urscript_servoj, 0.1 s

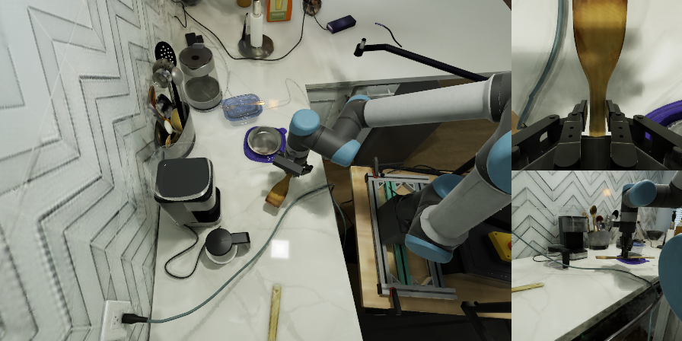R joints -209 -81 124 -133 -90 -93, 463 -102 82, 0 1 -100, 90 -43 0, 22. Camera 567 362 962, 2 -46 -89, -100 -7 1
servoj([-3.6453, -1.4092, 2.1574, -2.3135, -1.5674, -1.6266])
rq_move(188)

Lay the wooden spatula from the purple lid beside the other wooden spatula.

servoj([-3.6453, -1.4394, 2.1412, -2.2699, -1.5674, -1.6253])
rq_move(254)
